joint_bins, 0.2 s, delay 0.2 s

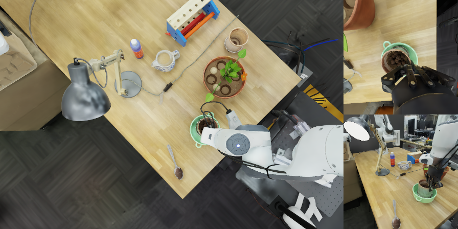R joints 15 16 11 -144 -18 162 -28, 416 219 92, 6 -3 -100, -94 34 -7, 7. Camera 578 331 1051, 6 -7 -100, -77 -64 0

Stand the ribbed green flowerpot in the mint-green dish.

128 128 128 128 128 128 128 1
